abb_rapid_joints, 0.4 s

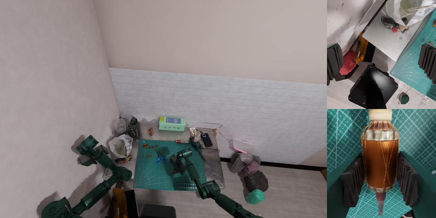R joints -50 101 88 -52 -9 91 69, 487 -121 60, 4 -3 -100, -70 -71 -1, 32. L joints 13 107 -117 -111 71 143 12, 395 436 343, 30 -2 -95, 61 -77 21, 80. Camera -62 -4 1364, 70 3 -72, 9 -100 4
T_ROB_R: MoveAbsJ [-50.0,101.3,87.7,-51.9,-9.0,91.0,68.6], vmax, fine, tool0;
T_ROB_R: g_MoveTo 32.0;
T_ROB_L: MoveAbsJ [13.4,107.4,-117.3,-111.3,70.5,143.1,12.2], vmax, fine, tool0;
T_ROB_L: g_MoveTo 80.0;

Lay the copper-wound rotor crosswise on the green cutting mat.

T_ROB_R: MoveAbsJ [-50.7,105.1,66.9,-60.6,-22.0,92.8,81.5], vmax, fine, tool0;
T_ROB_R: g_MoveTo 0.0;
